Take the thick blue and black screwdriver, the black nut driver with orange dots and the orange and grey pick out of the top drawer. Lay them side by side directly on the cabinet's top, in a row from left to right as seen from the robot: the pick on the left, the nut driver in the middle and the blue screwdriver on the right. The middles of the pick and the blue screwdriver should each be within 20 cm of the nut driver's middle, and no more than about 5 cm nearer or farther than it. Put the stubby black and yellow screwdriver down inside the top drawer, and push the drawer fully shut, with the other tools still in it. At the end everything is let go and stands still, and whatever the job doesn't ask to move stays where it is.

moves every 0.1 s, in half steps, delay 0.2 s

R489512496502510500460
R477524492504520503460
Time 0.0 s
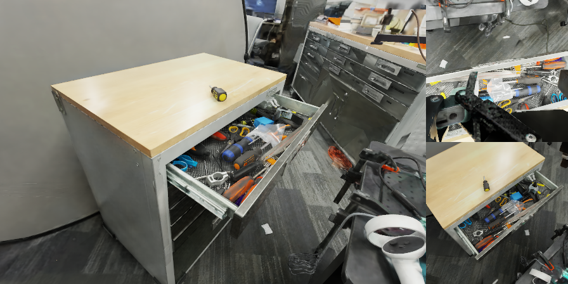C536 R588498375504594467431479431084e668428313

R458542486506534503461
R445556477507546505471
R440562472509554506480
R442564471511558506489
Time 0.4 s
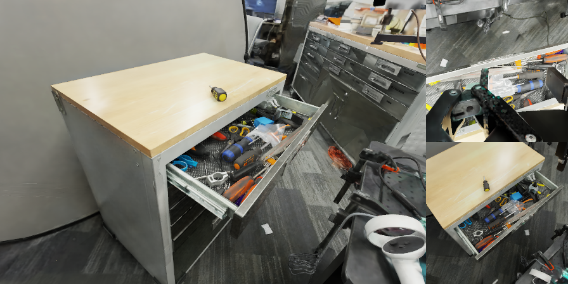C536 R582503375499595469424480439054e668428312

R444564471511560508500
R448562474511560508500
R448562476511560508500
R450562476511560508500
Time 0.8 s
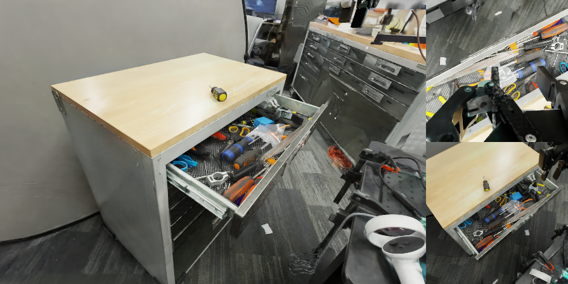C536 R572514371489596476410480460043e668428310

R449562478511560508500
R449562478511560506500
R449562480509562506500
R449562480509562506500
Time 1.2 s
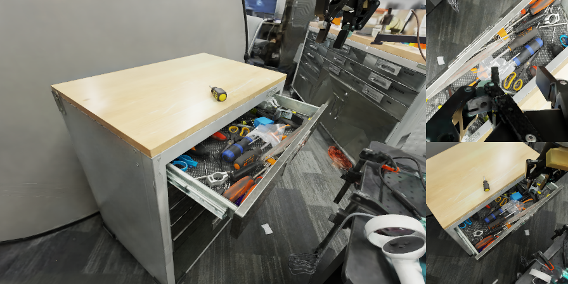C536 R563524367480597485404478485043e667428307

R448564484509560508500
R446566486509560508500
R443568487509560506500
R441570487507560505500
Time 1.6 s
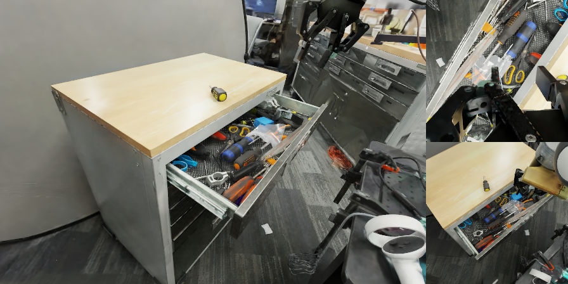C536 R554533363474597497404475512043e664428305

R439572488507560505500
R439572490507560505500
R442578497507554505500
R443582501507550505500
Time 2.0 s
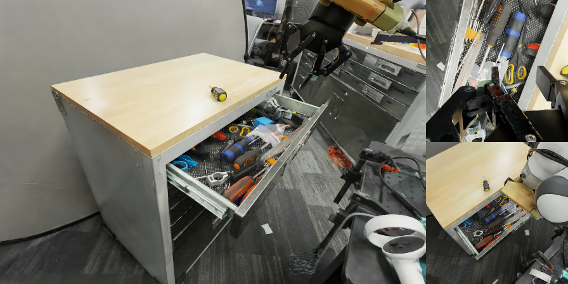C536 R545543360472596509412471537043e655428306

R448578504505542505500
R449582509501534504500
R453576513499524504500
R457558512497518506500
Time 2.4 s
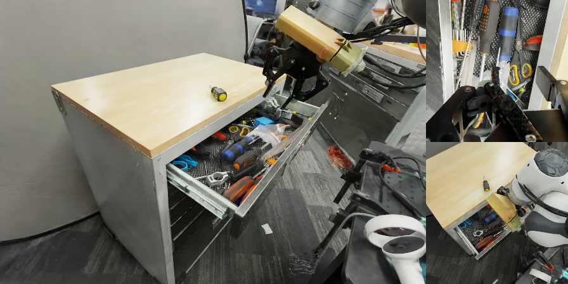C536 R539555359474594521422467553043e643428311

R458550508493514507500
R458540508493512507500
R462530505493510507500
R464542509493508505500
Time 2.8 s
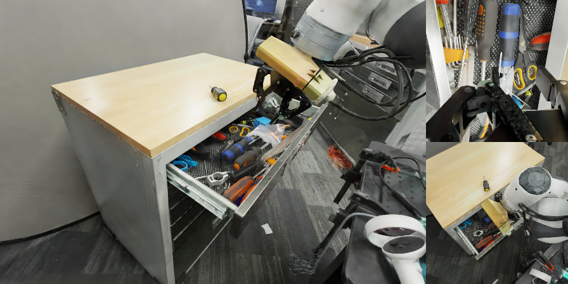C536 R536563360475594525425466557043e635429324

R469552514493506503500
R470558519496506501500
R473560515494506501500e456538581
R473552511496504499500e450532548
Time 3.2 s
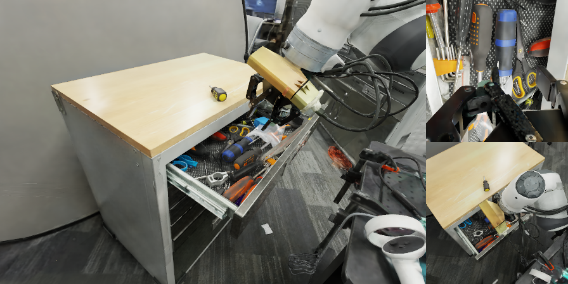C536 R533569362473594523427465559043e632432338

R476536508
R477526504
R480518506
R482516509
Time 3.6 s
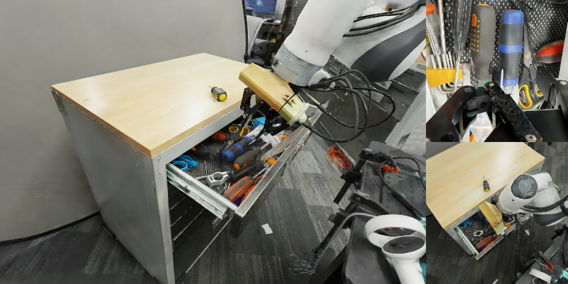C536 R531576363475594522427467560043e626436345

R484516507
R484518507
R484518507
R485514505
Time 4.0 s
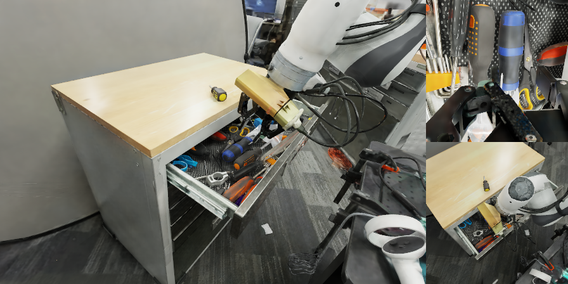C536 R530579364475594522427467560043e623437344

R485508503
R487504502
R487502502
R489500502
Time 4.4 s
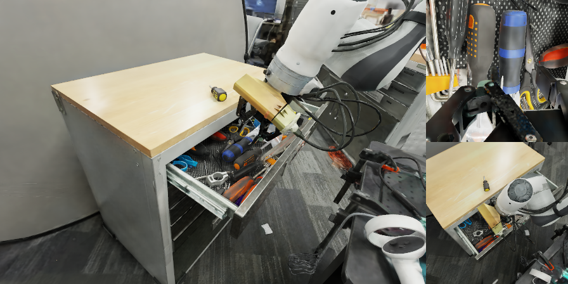C536 R529581364475594523427467559043e620438342

R492500500
R494500499
hold
hold
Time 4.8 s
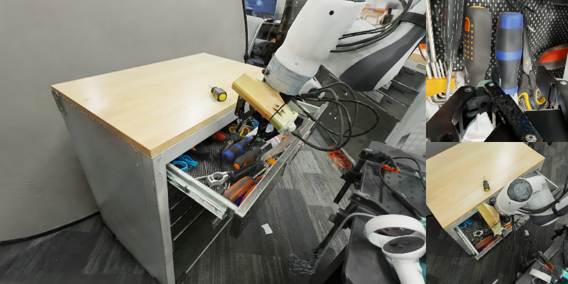C536 R528581364474594522428466560043e619438342

hold
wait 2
R495520505
R488538508498500500500
R489540506
